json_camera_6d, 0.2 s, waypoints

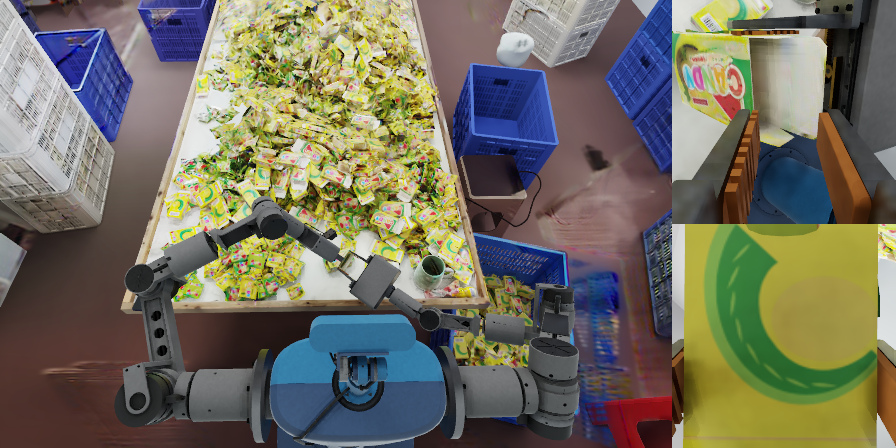R 33 116 1155, -77 -50 40, -57 82 -6, 55. L 2 92 1094, 59 45 67, 58 34 -74, 21. Camera 1238, 0 -54 -84
{"right": {"position": [0.033, 0.116, 1.155], "rotation": [0.296, 0.275, 0.915, -0.570, 0.819, -0.061], "gripper": 0.055}, "left": {"position": [0.002, 0.092, 1.094], "rotation": [0.560, -0.827, 0.052, 0.577, 0.344, -0.741], "gripper": 0.021}}

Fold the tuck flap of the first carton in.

{"right": {"position": [0.032, 0.116, 1.152], "rotation": [0.294, 0.272, 0.916, -0.576, 0.816, -0.058], "gripper": 0.052}, "left": {"position": [0.005, 0.093, 1.093], "rotation": [0.563, -0.824, 0.053, 0.607, 0.370, -0.703], "gripper": 0.017}}
